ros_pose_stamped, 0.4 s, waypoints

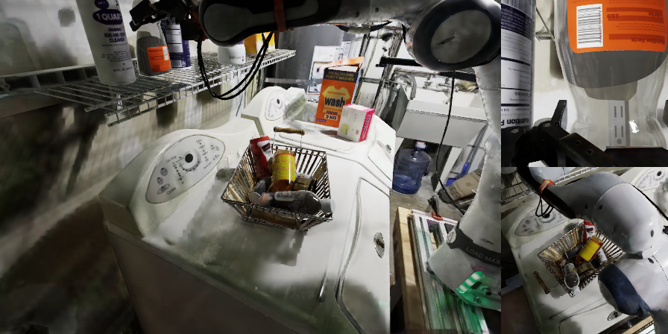R 913 59 425, 88 -2 -47, 2 100 0, 84. Camera 351 608 456, 34 -78 -52, -90 -42 5
pose: {position: {x: 0.9132, y: 0.0592, z: 0.4245}, orientation: {x: 0.009, y: 0.858, z: -0.008, w: 0.514}}
gripper: {position: 0.0844}

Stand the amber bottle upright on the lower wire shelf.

pose: {position: {x: 0.8374, y: 0.0602, z: 0.4517}, orientation: {x: -0.049, y: 0.871, z: -0.062, w: 0.484}}
gripper: {position: 0.0837}
